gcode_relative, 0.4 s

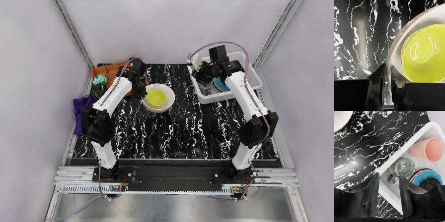R 430 -133 267, 52 48 -70, 84 -43 33, 31. L 385 170 160, 42 -4 -91, 7 -99 8, 5. Camera -186 23 975, 51 1 -86, 1 -100 -1

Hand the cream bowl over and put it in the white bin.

T1 G91 G1 X-39.3 Y41.3 Z5.5 A3.0 B2.3 C14.4 S31.8
T2 G91 G1 X-7.4 Y-50.0 Z0.3 A0.2 B0.2 C-0.3 S0.0
